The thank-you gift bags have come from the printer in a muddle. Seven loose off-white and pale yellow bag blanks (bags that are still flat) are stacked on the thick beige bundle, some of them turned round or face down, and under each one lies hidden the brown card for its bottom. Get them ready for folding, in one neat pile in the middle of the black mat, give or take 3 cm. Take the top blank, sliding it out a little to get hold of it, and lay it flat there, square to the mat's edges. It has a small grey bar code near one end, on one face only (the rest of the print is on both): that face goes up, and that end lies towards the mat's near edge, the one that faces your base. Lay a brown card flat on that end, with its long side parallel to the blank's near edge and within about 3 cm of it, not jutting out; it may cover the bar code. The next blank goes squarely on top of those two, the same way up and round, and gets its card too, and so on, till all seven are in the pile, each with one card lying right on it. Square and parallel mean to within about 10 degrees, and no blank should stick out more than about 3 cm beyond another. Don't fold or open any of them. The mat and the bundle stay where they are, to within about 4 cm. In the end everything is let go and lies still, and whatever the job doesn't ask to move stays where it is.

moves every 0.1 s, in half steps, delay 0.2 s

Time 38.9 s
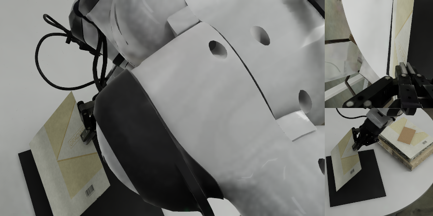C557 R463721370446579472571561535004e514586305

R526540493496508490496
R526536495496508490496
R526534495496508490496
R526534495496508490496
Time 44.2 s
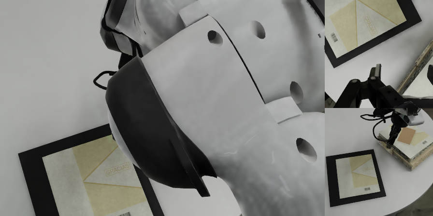C557 R498731395479597490503510599070e516591311

R554518591526362487500
R560526600522352485500
R557534600516356482504
R554540597512364483500
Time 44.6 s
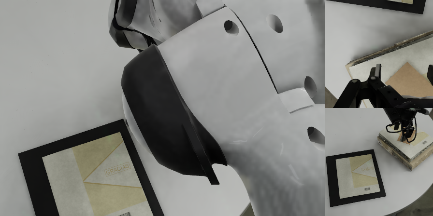C557 R507728406489599497442496581070e519592314

R537552575506402486508
R519562553503438492505
R506572536500466494500
R499578525500480497500
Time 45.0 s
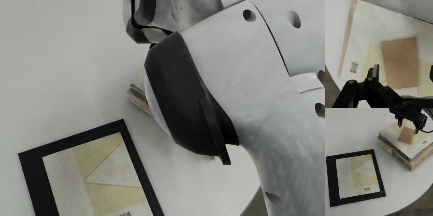C557 R515730416498600500406498534078e523597320

R499570523500486497500
R501560521500490500500
R501542521500492500500
R501530521500492500500
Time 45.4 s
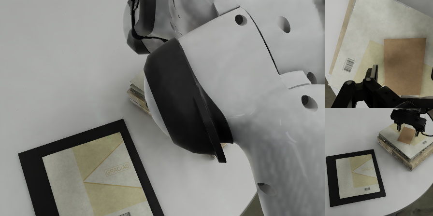C557 R515738418500600500403500526079e522602323

R501522521500492500500
R501520518500492500500
R501520516499492501500
R502522514499494501500
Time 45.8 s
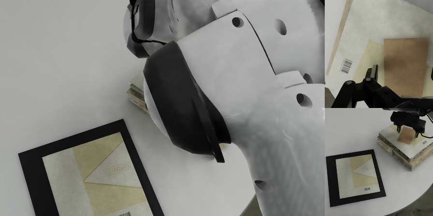C557 R515740418500600500403500525079e522604324

R504520513
R504516510
R500508506
R496502501
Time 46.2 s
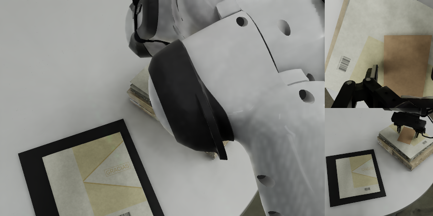C557 R515742420499600500403500523079e523606325

R496498498
R496496496
R500496494
R500496494
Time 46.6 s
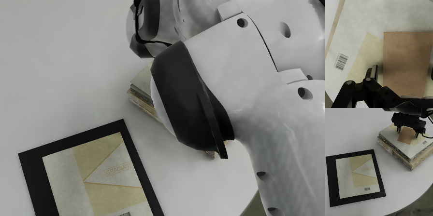C557 R515743421499600500403499522079e524607326

R500496494
R502496496
R502496496
R502496496
R500496497
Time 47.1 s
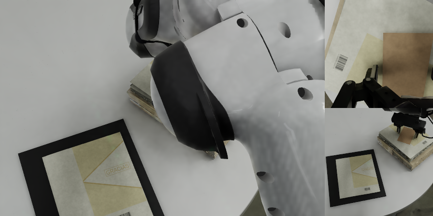C557 R515743421499600500403499522079e524607326

R503498497
R503500497
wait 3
R503502497
R503502497499500499468
R503500497499500499468
R501500499501500499472
R502504496501500499482
R502498496501500499486
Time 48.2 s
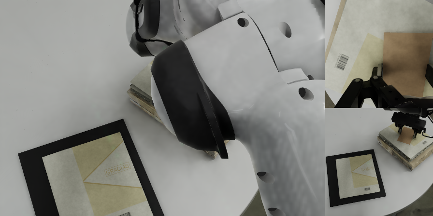C557 R515742421499600499403499522063e524607326

R502490496501500499486
R500468494501500499486
R500444494
R483440470500476500490
R465442442500454500490
R436454396499416501490
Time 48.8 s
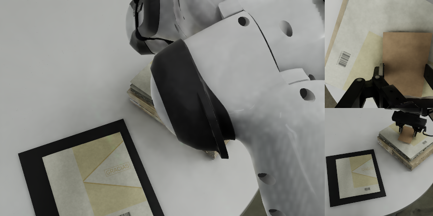C557 R515740421500600500402500521061e524605325

R412464361499386501490
R397472339500366503490
R393474329503356503490
R400478333503358506490
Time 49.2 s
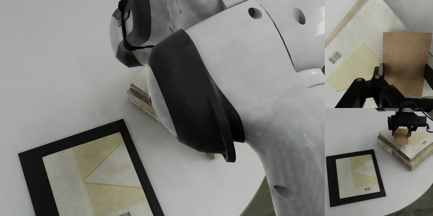C557 R506735408501600498402501479061e523596320

R411484342503362506490
R415504347503362506490
R415522352505360506490
R416544362504368507490
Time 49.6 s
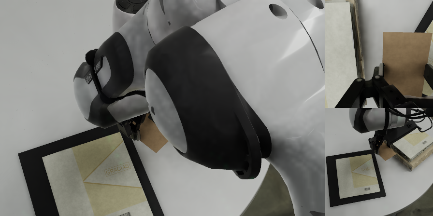C557 R489735383502600497441499419061e523587312

R419558371504376507490
R434566405503402506490
R446572433503424506490
R458576463504446507490
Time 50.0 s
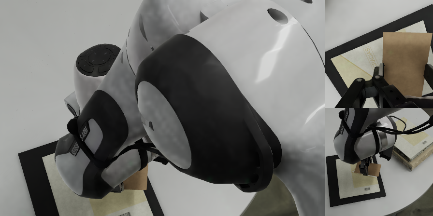C557 R477742361503600498504498400061e520586310

R465578480504460507490
R473570495504474507490
R474560507505484506490
R477544519505490506490
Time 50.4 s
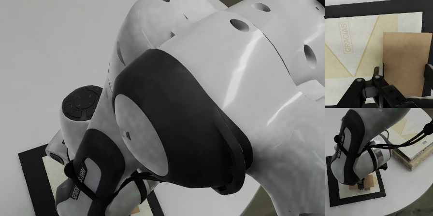C557 R473753351503600498532497405061e516592312

R478532523505494506490
R479520525504496504490
R481512523506496503490
R482506522506496503490
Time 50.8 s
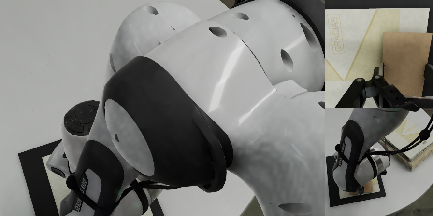C557 R472759349502600497536497407061e513597314

R484504521506496503490
R484504518504496504490
R484504518504496504490
R485504516504498504490
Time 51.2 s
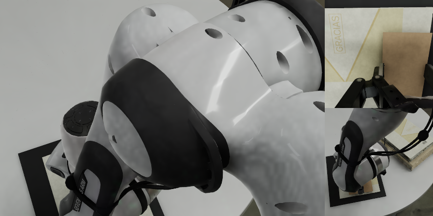C557 R471760350502600498536497407061e513598315

R491504511
R494504505
hold
hold
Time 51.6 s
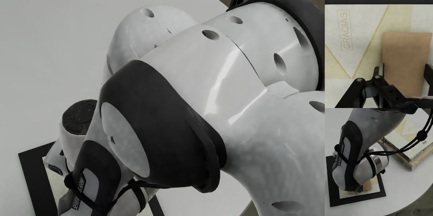C557 R470760352501600499537499407061e512599315

hold
hold
hold
R503496500500500500514
R501496499500500500514
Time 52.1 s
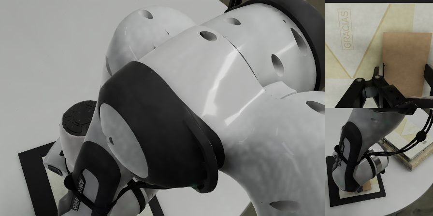C557 R469761352500600500537500407061e512599315

R501474499500500500514
R501452499500500500506
R515416519500508500500
R533386535497514500500
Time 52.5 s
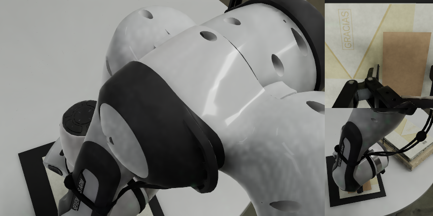C557 R469760353500600500537500407076e513598315

R565362568494528500500
R590352594493540501500
R605374610491546502500
R607404613491548502500
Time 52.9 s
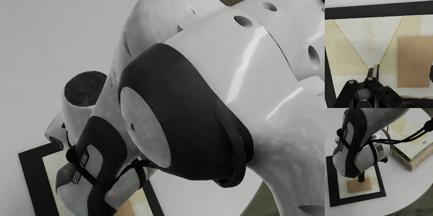C557 R472747363499600502530502405076e519591314

R601442619489546502500
R593468627487546504500
R589486638487550504500
R589496649487552504500
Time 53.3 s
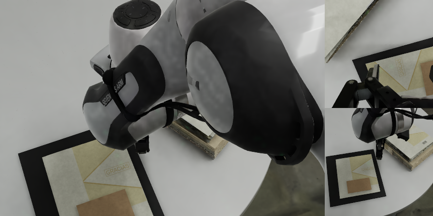C557 R490733383499600501506501400076e531585314

R588508645487560504500
R582516639487568504500
R580530631486574505509
R576538626486578505509
